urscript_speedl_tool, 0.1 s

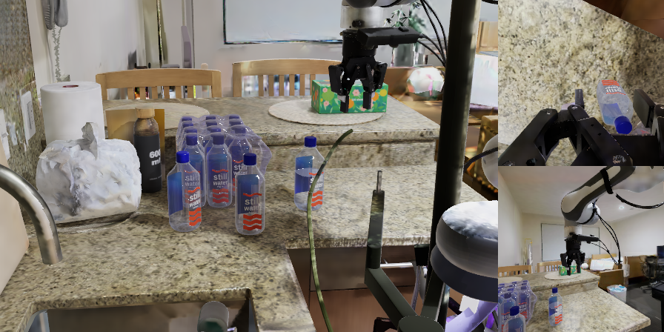R 237 275 1243, 1 100 0, -90 1 -44, 56. Camera 547, 0 32 95, 100 0 0

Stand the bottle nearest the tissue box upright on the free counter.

speedl(in_tool([-0.124, 0.067, 0.027, -0.03, -0.05, 0.08]), a=5)
rq_move(94)
